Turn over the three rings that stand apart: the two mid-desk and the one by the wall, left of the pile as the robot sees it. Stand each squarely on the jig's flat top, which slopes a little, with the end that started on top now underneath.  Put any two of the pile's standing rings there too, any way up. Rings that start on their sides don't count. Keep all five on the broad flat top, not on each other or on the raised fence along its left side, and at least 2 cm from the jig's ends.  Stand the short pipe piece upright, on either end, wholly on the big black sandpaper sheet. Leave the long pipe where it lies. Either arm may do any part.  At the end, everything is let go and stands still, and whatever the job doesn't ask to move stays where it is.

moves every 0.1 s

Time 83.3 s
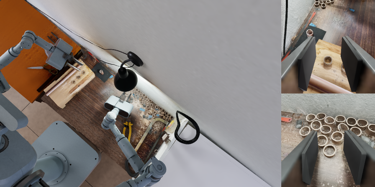C579 R482834318532566567590500457033e510750202 L413803351565569468464491407033e294788337

Le504502496
Le504502496
hold
hold
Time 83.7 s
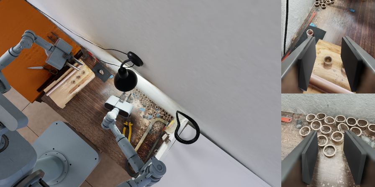C579 R482834318532566567590500457033e510750202 L413803352565569468464491407033e295789336

hold
R500504501499497500500
R499507501499494500500
R501508501499493500500
R502509501499492500500
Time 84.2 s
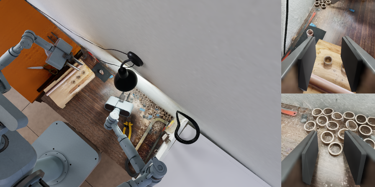C579 R480837319525567570594500466033e511749202 L413803352565569468464491407033e295789336

R502508501499493499500
R501507500499495499500
R500503500500497500478
R501501500500499500478
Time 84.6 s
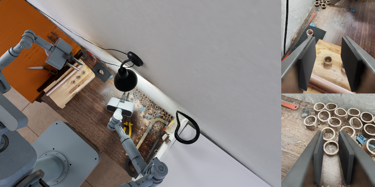C579 R480839319521568571596500472019e512747201 L413803352565569468464491407033e295789336

R501500500500500500493
R501500500500500500494
R500500500500500500494
R500494500
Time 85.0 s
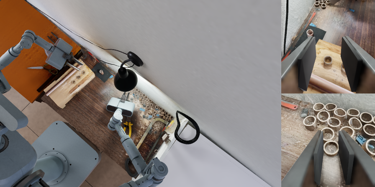C579 R480839319521568571596500472019e512747201 L413803352565569468464491407033e295789336

R500488500
R500486501
R501486501
R501491500
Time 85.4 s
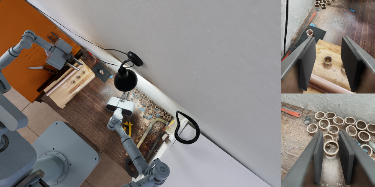C579 R480834319521568571596500472019e514744201 L413803352565569468464491407033e295789336

R500491500
R500487500
R500485501
R501486501
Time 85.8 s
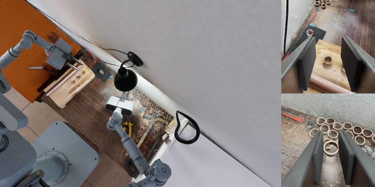C579 R480829319521568571596500472019e515741201 L413803352565569468464491407033e295789336

R501486500
R501486500
R500486501
R500486501
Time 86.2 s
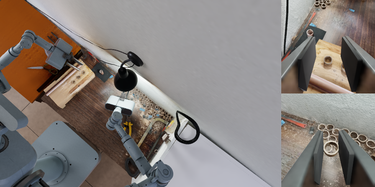C579 R480823319521568571596500472019e517738201 L413803352565569468464491407033e295789336

R500485501
R500485501
R500488501
R501495500
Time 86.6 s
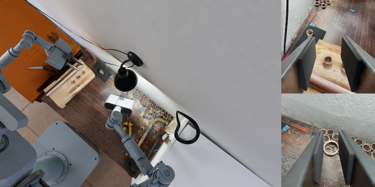C579 R480818319521568571596500472019e518734201 L413803352565569468464491407033e295789336

hold
hold
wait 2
R488500504500498500490e496502507
R454499514499493501490e487505524
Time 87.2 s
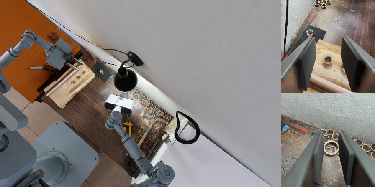C579 R477818320520568571597499474019e516735204 L413803352565569468464491407033e295789336

R413497523498486503504e475508543
R380492525498480504500e463509556
R363487519498478503490e453507561
R359483510498477503490e446505559
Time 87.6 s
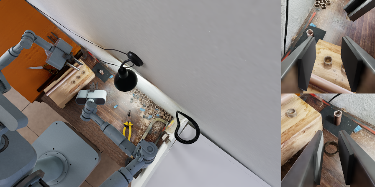C579 R425814329495571570600503504019e501738226 L413803352565569468464491407033e295789336

R371480500499478503504e448502549
R397481493500483502500e455500537
R437488493500490501490e471499522
R476495497500496501490e489499508
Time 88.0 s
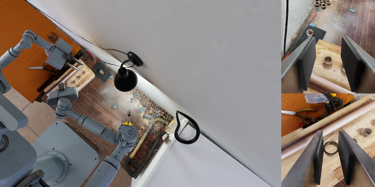C579 R388807327478571567597507525019e485738240 L413803352565569468464491407033e295789336

R496499500500499500504
hold
R500500500500500500490
hold
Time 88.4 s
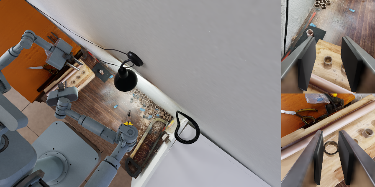C579 R388807327478571567597506525019e485738241 L413803352565569468464491407033e295789336

R500500500500500500504
R500506500
R500512500500500500490
R500514499
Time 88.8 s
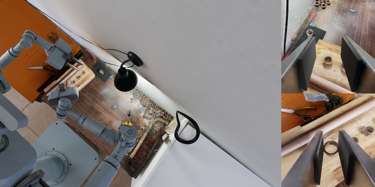C579 R388810327478571567597506525019e485739240 L413803352565569468464491407033e295789336

R500513499500500500504
R500514499
R500510500499500500490
R500507500
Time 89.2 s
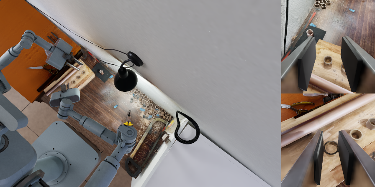C579 R389815327479572567597506525019e484742239 L413803352565569468464491407033e295789336

R500506500500500500504e498511495
R500506500e498512494
R500507499500501500490
R500504500500501500514
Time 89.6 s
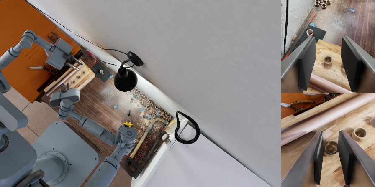C579 R388818327479571567597506525023e483745238 L413803352565569468464491407033e295789336

R499500500500500501515
R500500500500500500505
hold
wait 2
R500494500
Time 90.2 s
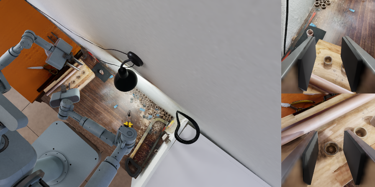C579 R388818327479571567597506525033e483745238 L413803352565569468464491407033e295789336

R500488500
R500486500
R500491500
R500491500
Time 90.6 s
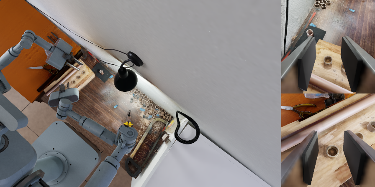C579 R388813327478571567597506525033e484743239 L413803352565569468464491407033e295789336

R500488500
R500486501
R500486501e502498500
R500486501e502499499
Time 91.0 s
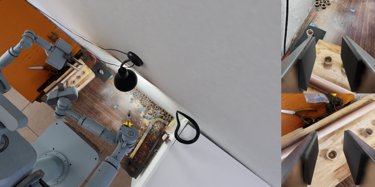C579 R388808328479571567597505525033e484741239 L413803352565569468464491407033e295789336

R500491500
R500491500
R500488500
R500488500
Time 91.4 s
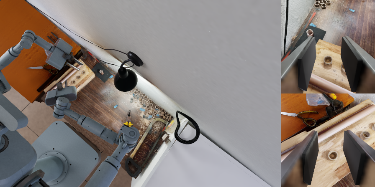C579 R388803327479571567597506525033e485739240 L413803352565569468464491407033e295789336

R500494500
hold
hold
hold
R509503502500501500500e505501496
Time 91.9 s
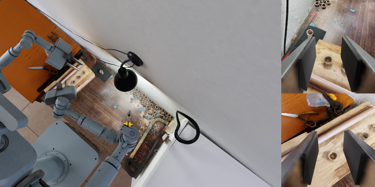C579 R388802327478571567597506525033e486739239 L413803352565569468464491407033e295789336

R532510506501505500500e516503487
R561519508501510500500e529505474
R588526506501514500500e539506462
R608532500502516500500e546505450
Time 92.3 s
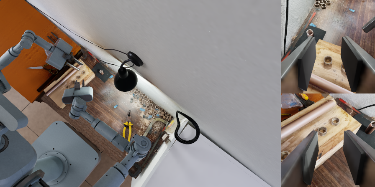C579 R411808330487570571599506512033e496740230 L413803352565569468464491407033e295789336

R622534490502517499500e547503441
R628534478501518497500e544500436
R624531468501517496500e538497435
R611526461500514497500e531494437
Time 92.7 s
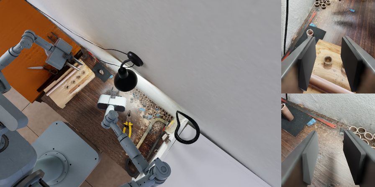C579 R469823320510567573599503484033e515740201 L413803352565569468464491407033e295789336

R594520459500512497500e523492444
R571514465500510497500e515493457
R541508478500505498500e508496475
R514503491e503498490
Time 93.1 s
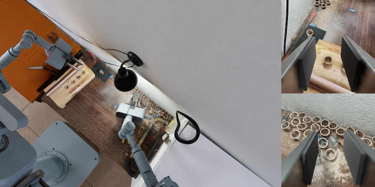C579 R495828308520567572596499473033e522738185 L413803352565569468464491407033e295789336

R503501498
hold
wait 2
R499506500
R499512501
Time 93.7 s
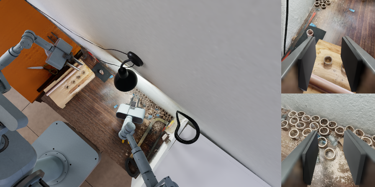C579 R495830308520567572596499473033e521739184 L413803352565569468464491407033e295789336

R499513501
R498513501
R498513501
R499508500
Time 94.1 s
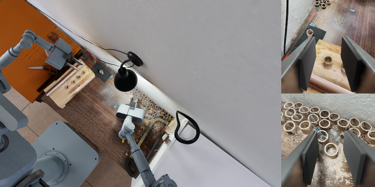C579 R495835308520567572596499473033e520742185 L413803352565569468464491407033e295789336

R500506500
R500508500
R499508500
R500508500
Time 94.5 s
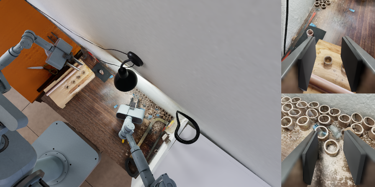C579 R495838308520567572596499473033e519744185 L413803352565569468464491407033e295789336

R500504500499500500479
R500501500499500500479
R500500501500500500494
R500500500500500500494
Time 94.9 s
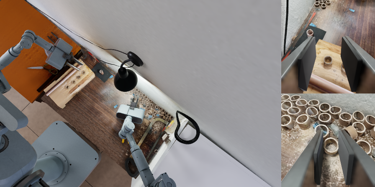C579 R494839308520567571596499473019e519744186 L413803352565569468464491407033e295789336

R499500500500500500494
R500494500500500500504
R500488500
R500486500
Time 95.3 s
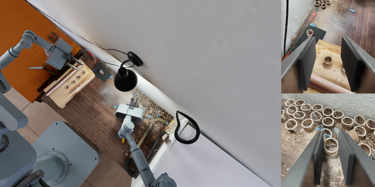C579 R493836309520567571597500474019e519743186 L413803352565569468464491407033e295789336

R500486500
R500491500
R500491500
R500488500
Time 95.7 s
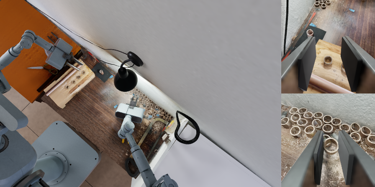C579 R493831309520567571596500474019e521740186 L413803352565569468464491407033e295789336

R500486501
R500486501
R501486500
R501486500
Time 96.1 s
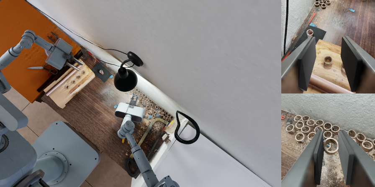C579 R494825309520567571596500474019e522736186 L413803352565569468464491407033e295789336

R500486500
R500486500
R500486500
R500486500
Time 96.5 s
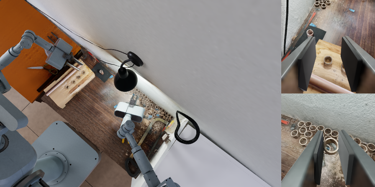C579 R494819309520567571596500474019e524732185 L413803352565569468464491407033e295789336

R500489500
R501495501
R501499500
hold
